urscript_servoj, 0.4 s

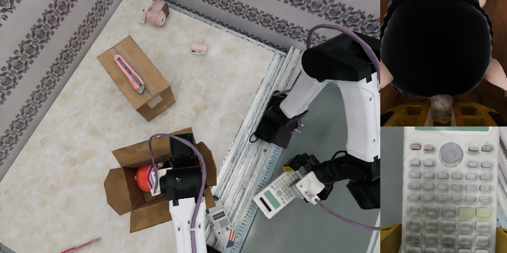R joints 143 78 46 -55 26 78, -131 -114 80, 22 38 -90, 90 -44 3, 77. L joints -54 101 81 -65 0 -101, 193 18 117, 7 -7 -100, 70 -70 10, 12. Camera 171 6 767, 11 -17 -98, -89 -46 -2
servoj([2.4944, 1.3609, 0.8087, -0.9527, 0.4471, 1.3606]) # right
rq_move(44) # right
servoj([-0.9351, 1.7576, 1.4198, -1.1309, -0.0040, -1.7604]) # left
rq_move(223) # left

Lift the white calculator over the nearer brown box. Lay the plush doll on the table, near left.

servoj([2.4834, 1.1566, 0.8903, -1.2688, 0.5625, 1.4884]) # right
rq_move(157) # right
servoj([-0.9341, 1.7328, 1.5856, -1.3577, -0.0131, -1.7580]) # left
rq_move(255) # left
